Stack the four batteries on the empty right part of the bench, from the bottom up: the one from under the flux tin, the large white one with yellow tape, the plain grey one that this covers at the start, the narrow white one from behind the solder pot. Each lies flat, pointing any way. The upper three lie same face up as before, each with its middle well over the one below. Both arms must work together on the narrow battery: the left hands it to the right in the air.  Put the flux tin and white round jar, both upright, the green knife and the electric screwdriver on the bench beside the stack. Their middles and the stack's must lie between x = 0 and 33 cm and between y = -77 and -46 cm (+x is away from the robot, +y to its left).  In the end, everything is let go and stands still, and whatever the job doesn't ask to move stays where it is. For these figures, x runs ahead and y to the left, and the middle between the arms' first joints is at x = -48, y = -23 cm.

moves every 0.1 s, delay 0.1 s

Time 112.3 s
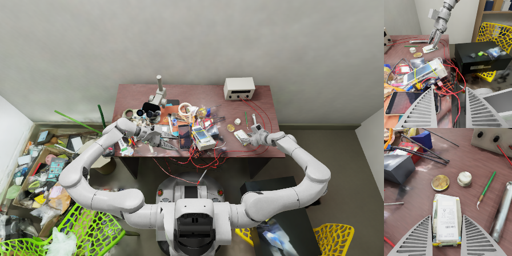C561 R601841423468583546582499558059e635730308 L485806391578563502501502400060e385723315

R501490499
R501477498
R501466496
R502457498
R502454499
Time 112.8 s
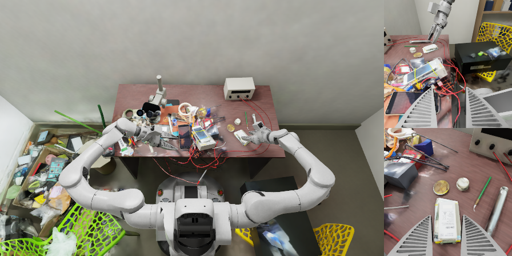C561 R601832422469583546582499558059e635729305 L485806391578563502501502400060e385723315

R502463500
R501474501
R501488500e500494498
R500495500e500494500
R500492506
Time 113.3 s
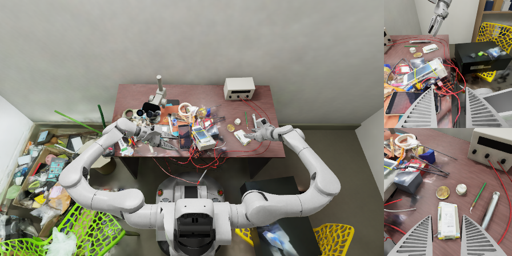C561 R602821421469583545582500557059e636728302 L485806391578563502501502400060e385723315

R499494505
hold
hold
hold
hold
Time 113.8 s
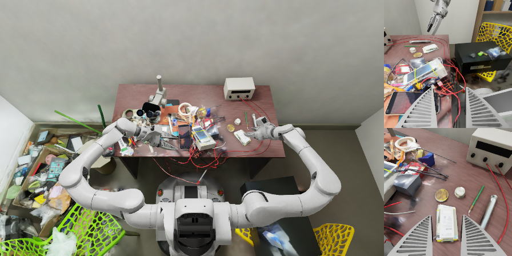C561 R602819422469583546582499558059e636727302 L485806391578563502501502400060e385723315

hold
hold
hold
hold
hold
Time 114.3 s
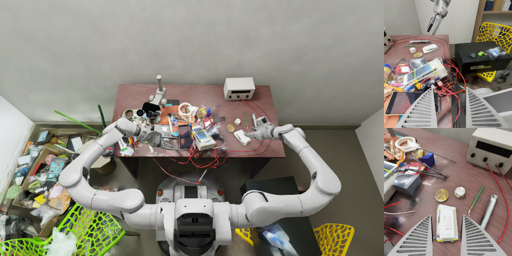C561 R602819422469583546582499558059e636727302 L485806391578563502501502400060e385723315

hold
hold
hold
hold
hold
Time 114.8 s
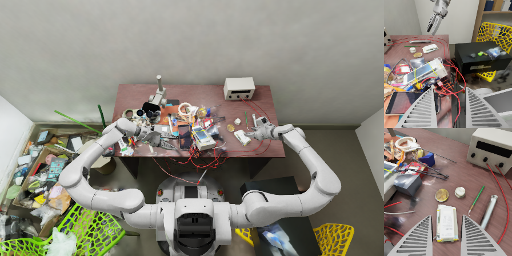C561 R602819422469583546582499558059e636727302 L485806391578563502501502400060e385723315

done
